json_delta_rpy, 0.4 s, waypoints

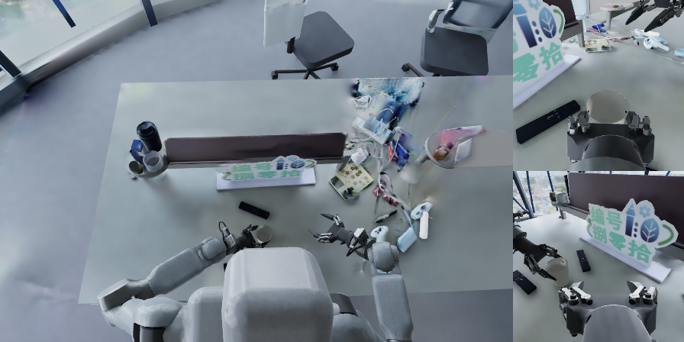R 364 -277 173, 56 59 -57, 72 -69 0, 89. L 350 -69 59, 36 -74 -57, -90 -44 0, 71. Camera 17 -2 1394, 44 -3 -90, -4 -100 1

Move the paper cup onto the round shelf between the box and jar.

{"right": {"position": {"x": 0.1, "y": -0.1, "z": 0.0}, "grip": 1.00}, "left": {"position": {"x": 0.8, "y": 0.5, "z": 120.9}, "rotation": {"roll": 0.1, "pitch": -0.3, "yaw": -0.1}, "grip": 0.64}}
